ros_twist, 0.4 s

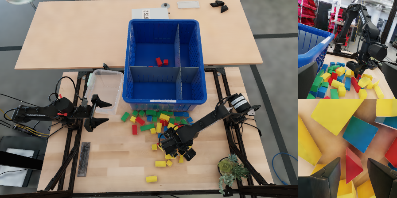R -139 -132 24, 0 1 -100, 77 64 1, 30. L -11 220 234, -3 -100 5, -97 4 23, 80. Camera -334 20 1026, 44 0 -90, -2 -100 -1

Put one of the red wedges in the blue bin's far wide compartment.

right_twist: {linear: {x: -0.001, y: -0.001, z: -0.003}, angular: {x: 0.00, y: 0.00, z: 0.01}}
right_gripper: {position: 0.003}
left_twist: {linear: {x: 0.000, y: 0.000, z: 0.000}, angular: {x: 0.00, y: 0.00, z: 0.00}}
left_gripper: {position: 0.080}
